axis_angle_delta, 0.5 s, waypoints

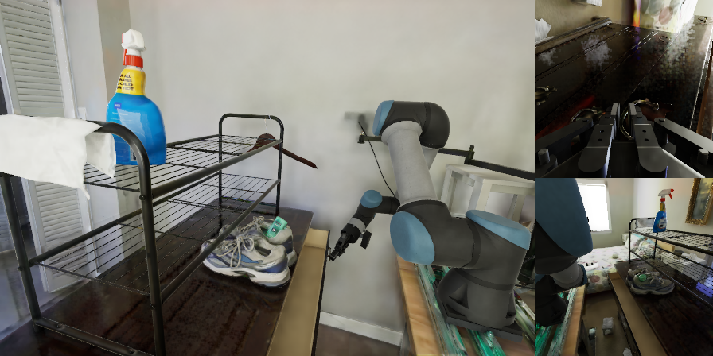R 357 -293 -122, 39 81 -44, -4 49 87, 10. Camera 308 691 447, 33 -91 -26, -94 -35 5

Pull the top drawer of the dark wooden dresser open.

position: -3.9 -0.3 0.4; rotation: -0.99 -0.11 -0.09 0.1; gripper: 0.0
